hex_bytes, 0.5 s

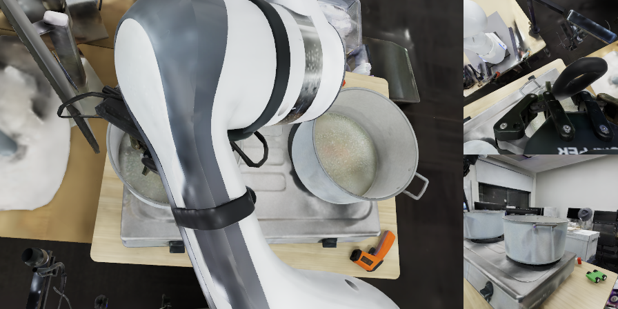R 14 515 105, -18 88 -43, -86 7 50, 33. Camera 983, 23 94 26, 97 -23 0

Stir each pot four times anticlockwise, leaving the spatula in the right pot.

5AC8777757EE67B6F8FFD
